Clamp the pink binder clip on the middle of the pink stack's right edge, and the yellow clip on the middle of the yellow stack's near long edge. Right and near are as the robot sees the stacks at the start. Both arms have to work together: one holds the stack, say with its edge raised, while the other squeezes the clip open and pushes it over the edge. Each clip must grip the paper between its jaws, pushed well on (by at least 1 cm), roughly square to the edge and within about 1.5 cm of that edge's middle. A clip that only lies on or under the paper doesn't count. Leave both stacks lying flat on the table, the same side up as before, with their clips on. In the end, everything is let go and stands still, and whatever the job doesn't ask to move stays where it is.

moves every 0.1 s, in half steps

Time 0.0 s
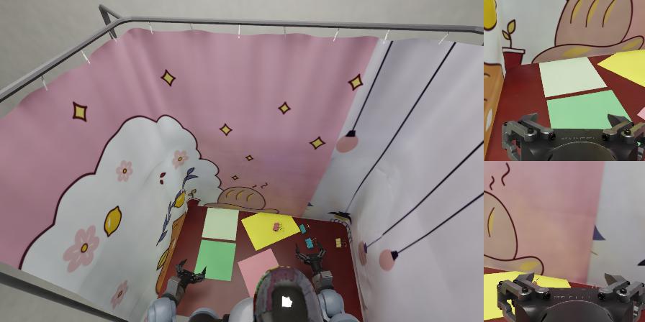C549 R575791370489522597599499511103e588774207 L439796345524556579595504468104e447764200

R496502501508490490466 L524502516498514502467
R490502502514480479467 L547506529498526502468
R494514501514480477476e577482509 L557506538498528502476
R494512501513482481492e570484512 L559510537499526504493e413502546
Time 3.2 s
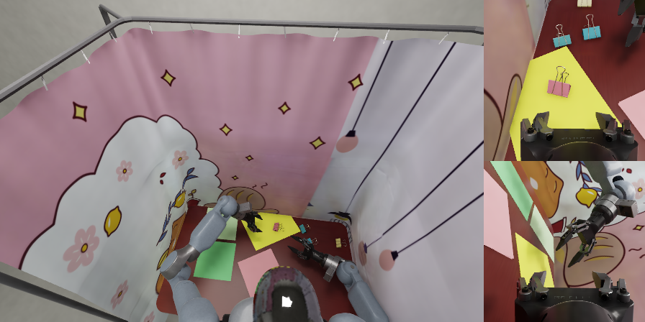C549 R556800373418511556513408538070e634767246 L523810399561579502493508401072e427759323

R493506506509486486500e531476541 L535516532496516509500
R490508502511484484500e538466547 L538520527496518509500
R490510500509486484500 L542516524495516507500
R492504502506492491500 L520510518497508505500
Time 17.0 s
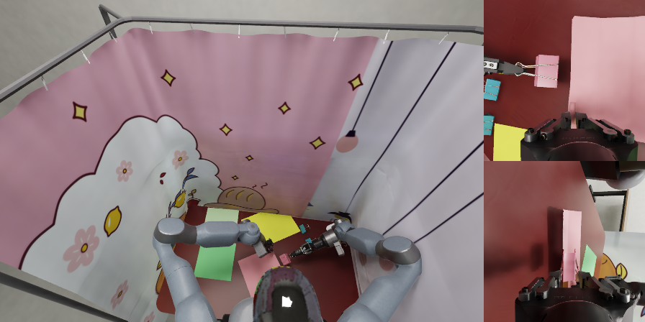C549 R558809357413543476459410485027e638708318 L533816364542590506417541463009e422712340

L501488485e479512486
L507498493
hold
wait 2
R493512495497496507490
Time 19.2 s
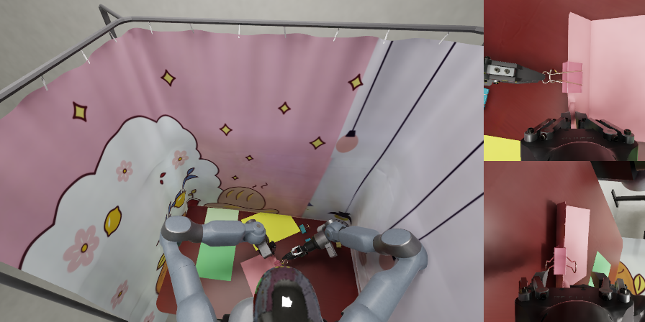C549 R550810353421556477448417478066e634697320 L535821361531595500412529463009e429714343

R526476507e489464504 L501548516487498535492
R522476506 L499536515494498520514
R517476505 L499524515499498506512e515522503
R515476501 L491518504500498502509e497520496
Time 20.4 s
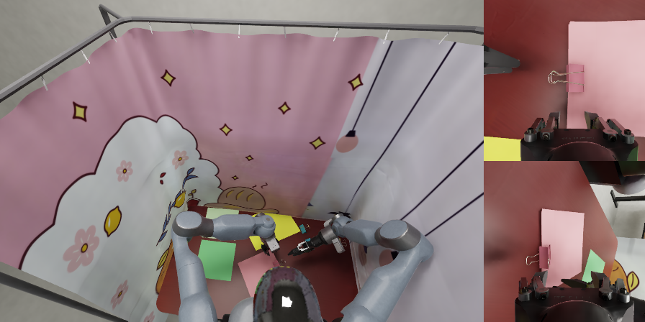C549 R555800355421557477447418478066e629684322 L534818362519598496409516461038e437712347

L496466503
L498472500e491498496
Re475484515 L498478500e491502498
Re473482518 L500482500
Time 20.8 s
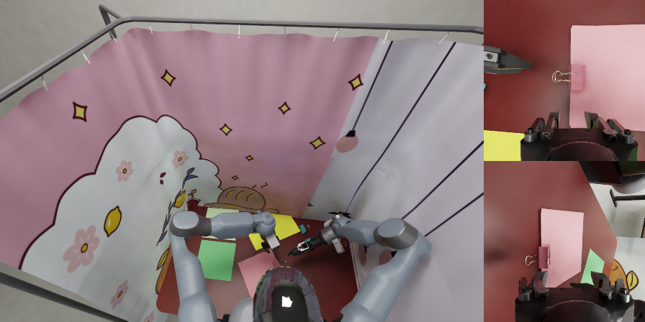C549 R555801354421556477448418478066e627683323 L534812363520598496409517461038e436710346

L498486498
L498486500
L498488500
L498488500
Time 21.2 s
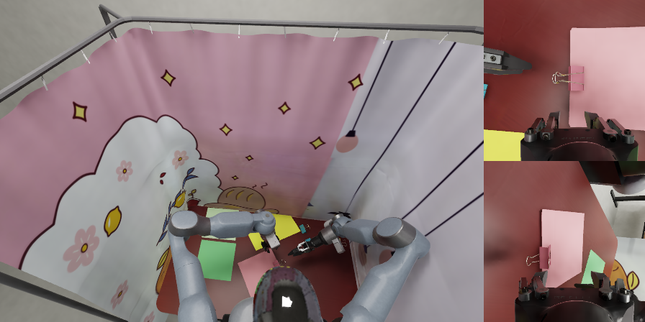C549 R556801354421557477447418478066e626682324 L534810362520598496409516461038e435709346

Re478488513 L498488502
Re482490512 L498492502
hold
hold
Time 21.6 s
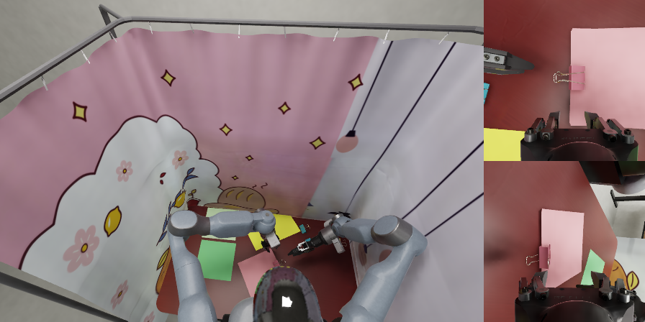C549 R555801354421557477448418478066e624681325 L534808363520598496409516461038e435708346

hold
hold
R520502506509488492506 L500498500501502485511
R542502514517476482506 L502494500504504469511
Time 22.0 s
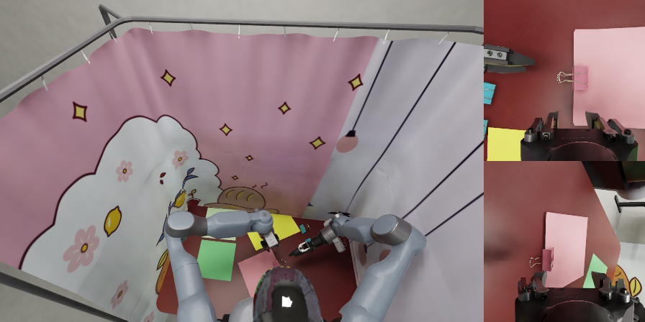C549 R558801354425561474446421472069e623680326 L534807364527596497411524462044e431709344

R559500529518474480500 L497496495503504465508
R566500532519476482500 L502498487502506467500
R548504525512486487500 L502498491502504477500
R548500523512486487500 L501498494502504477500e457530468
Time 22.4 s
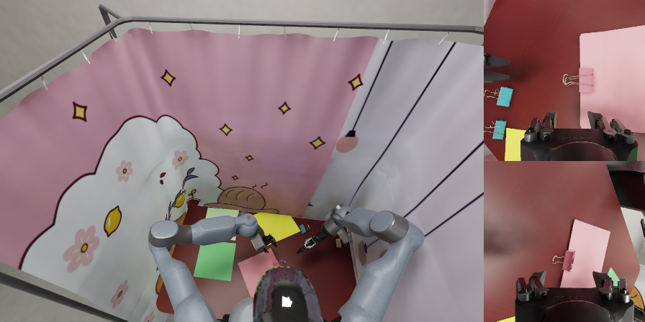C549 R568801359435571471443430457071e619676326 L533807363545589498416541465048e418714337

R562504524515480483500 L505494495504506471500
R550500525512484487500 L497500496502502479500
R548500523512484487500 L500498492500504478500
R562504524515480483500 L505492495502506469500
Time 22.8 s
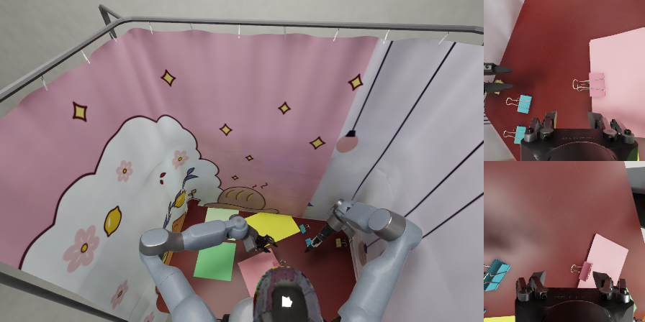C549 R580802362449580469443442442071e617673327 L535804362563577498426560470048e409719329

R549500523512484487500 L496502499502502479500
R550500525512484487500 L498500498502502479500
R564504526515480483500 L502492500504504471500
R549502523512484487500 L494504499502502479500e480532469
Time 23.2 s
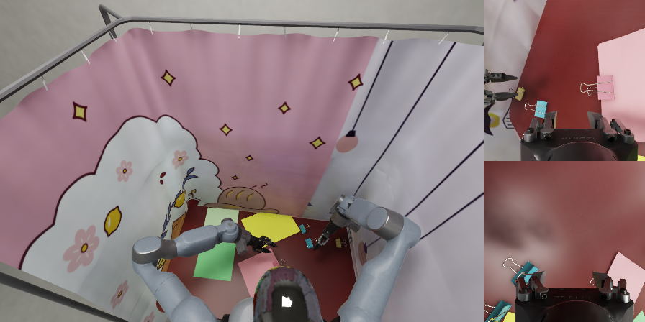C549 R590803366460587471446452431071e615671327 L535803362575566498436572474048e403723323

R549500523512484487500 L496502499500502480500e484532473
R562502524515480483500 L502490500502504471500
R549500521512484487500 L495502503502502479500
R547500521512484487500e509496492 L494502501502502477500
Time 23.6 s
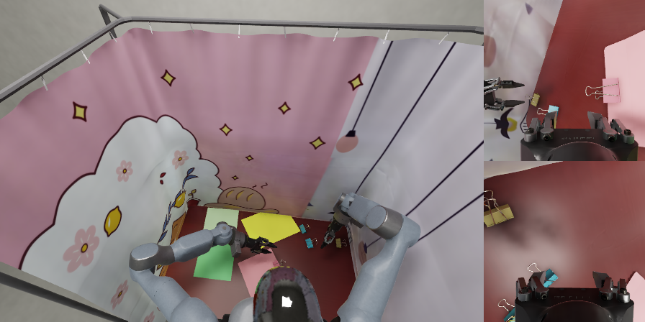C549 R602803371474593475452465419071e613668327 L536801361586550496450584477048e400729318

R562504524515480483500e511496492 L498492500502504471500
R543500522512486489500 L494504501500502480500
R542506518510484488500 L496502503502502479500
R561514520513478483500 L498492502502502471500
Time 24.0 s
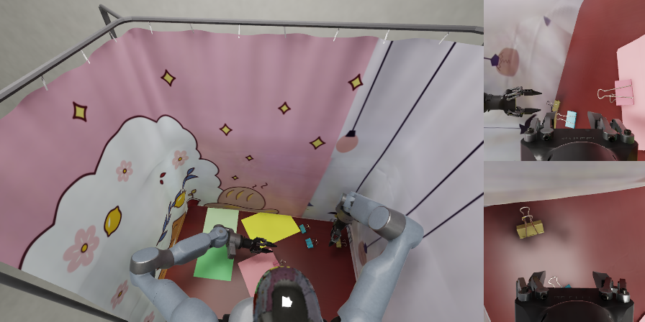C549 R611804375485597481459476412071e614668326 L536799361593536495464591480048e400733316

R546510515510484488500e509502494 L496502501500502480500
R541514512510486488500e515504493 L496504501500502482500
R542518516512484487500 L501494504503502477500
R537518513508484490500 L498502500502502479500e517514513
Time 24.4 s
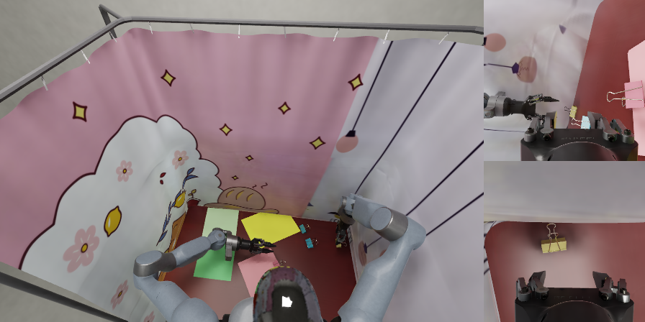C549 R622808379498599489470489405071e615668325 L535798361598517493482597482048e402739315

R526512505505490493500 L498506500500502488500e514498518
R521512504505492495500 L496504503500502492500
R520512506505492495500e515506493 L498498502502502489500
R519512504505492493500e517508493 L498502500500502490500
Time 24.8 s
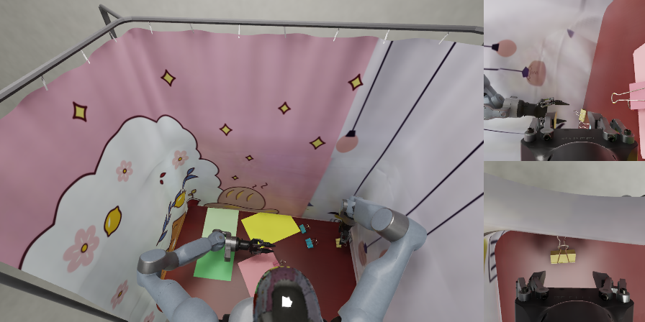C549 R627810381504600493476494403071e617669325 L535797361599509491490598483048e404740317

R513510504503494495500 L500504500500500492500e514496518
R508508500502494498500 L498504502500500492500e513488522
R509508502504496497500 L500504500
R511508502504496497500 L498502502501500496500
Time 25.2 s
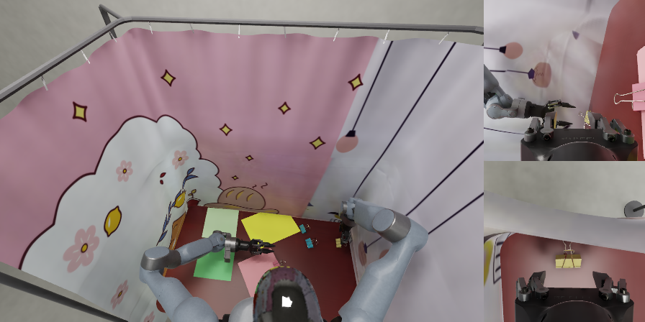C549 R629811382507600496479498402071e618670325 L535797361600503491495599484048e406739320

R512508498502496498500 L500500500501502494500
R512506500501496496500 L500504498501502494500e515490522
R508506498e513506493 Le513480524
R504504497e513506493 L498506502
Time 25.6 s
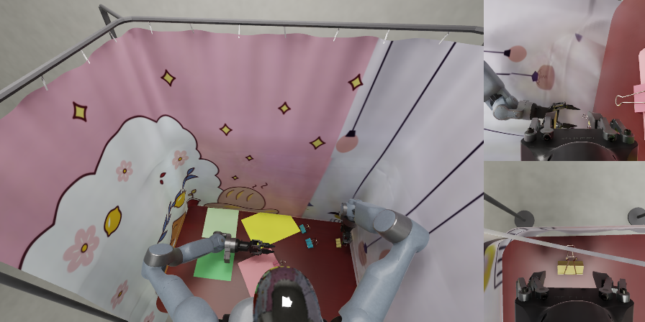C549 R632812382509600497481499402071e619670324 L535797360599500490499599484048e408738323

R496502499
hold
hold
R499526496500498500500
R500550492500496500500
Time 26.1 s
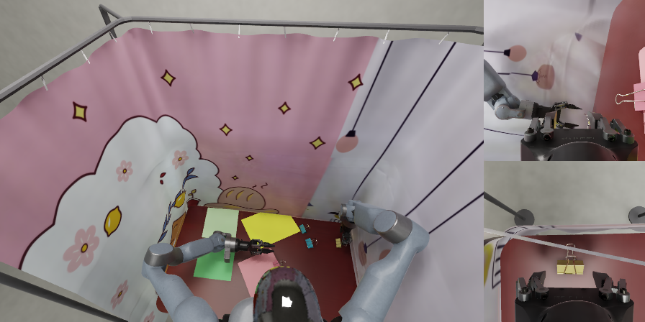C549 R631814382509600498482499402071e619671324 L535797361599500490499599485048e408738323

R502558491
R504552497
R505540503
R502532502
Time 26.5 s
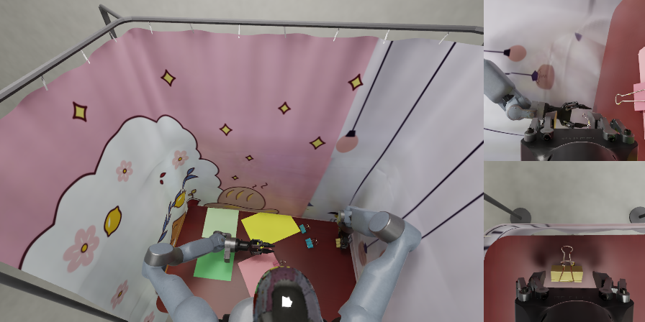C549 R632826380509600497483499401071e620679328 L535797361599500490498599485048e409738323

R501518504
R500508502
R499502504500498502464
R499500504500498502464
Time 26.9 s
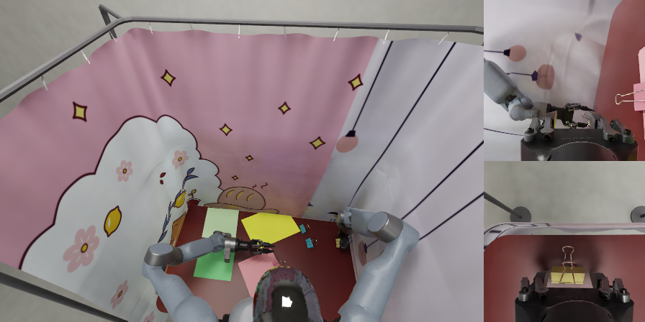C549 R632827380509600497484499401055e620681329 L535797361599500490498599485048e409738323

R501500504502500500474
R500500502502500500488
R500500500500500500488
R500500500500500500488
R496474499
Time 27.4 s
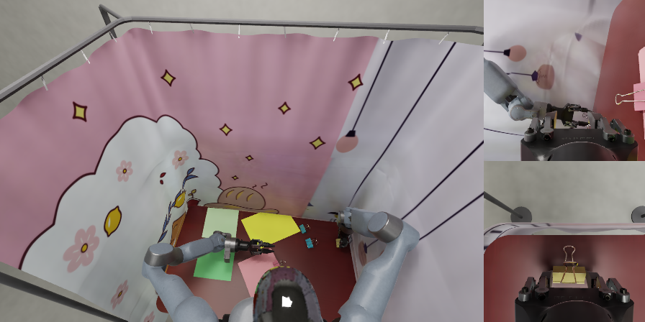C549 R632827380509600497484499401049e620679328 L535797361599500490498599485048e409738323

R492446500500500502490
R459436490499504506490
R426442478498506511490
R415462472496504513490
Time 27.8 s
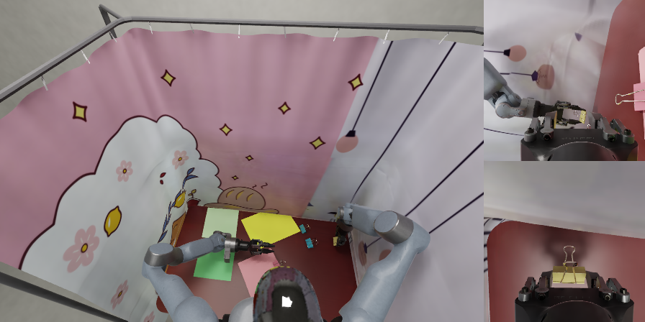C549 R622816378503600497481497402049e620671324 L535797361599500490498599485048e409738323

R422476479498504511490
R428484478498504509490
R450488486499502506490
R451488488499502506490
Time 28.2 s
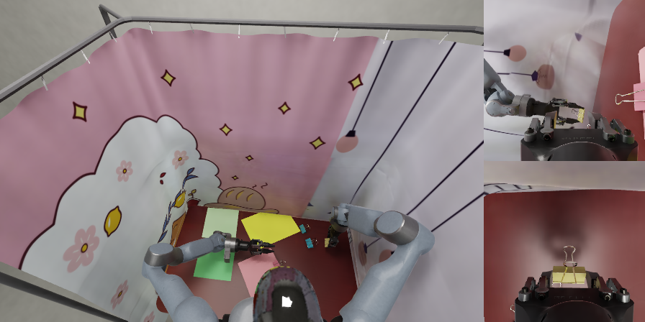C549 R610812374497600495479495402049e620667322 L535797361599500490498599485048e409738323

R442486483499504506490
R427482482500504508490
R451488488499502506490
R453488487497502507490
